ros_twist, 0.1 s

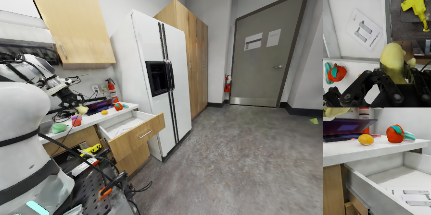R 176 393 329, 35 0 -93, -93 1 -35, 42. Camera 193 -447 452, 62 72 -31, 72 -68 -15

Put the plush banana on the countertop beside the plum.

twist: {linear: {x: -0.116, y: 0.083, z: 0.028}, angular: {x: -0.02, y: 0.03, z: 0.07}}
gripper: {position: 0.001}
